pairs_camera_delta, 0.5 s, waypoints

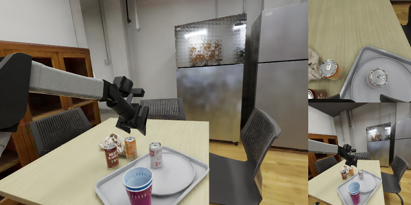R -75 127 640, 37 50 78, 90 2 -44, 74. Camera 452, -8 -97 -23

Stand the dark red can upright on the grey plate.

position x=-146 y=+21 z=+8 rotation rx=-1.3 ry=-15.3 rz=-3.5
